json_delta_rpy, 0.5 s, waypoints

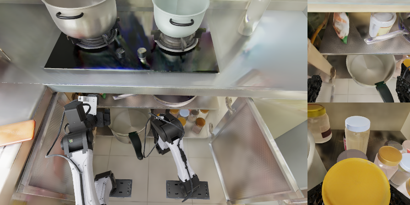R 412 -62 205, 92 -7 -38, -7 -100 1, 65. L 275 232 547, 81 -2 -59, -2 -100 0, 94. Camera -102 -16 1218, 54 0 -84, 2 -100 1

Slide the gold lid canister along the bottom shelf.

{"right": {"position": {"x": 7.0, "y": 2.1, "z": 9.2}, "rotation": {"roll": 0.1, "pitch": -1.0, "yaw": 0.5}, "grip": 0.55}, "left": {"position": {"x": 0.0, "y": 0.0, "z": 0.2}}}
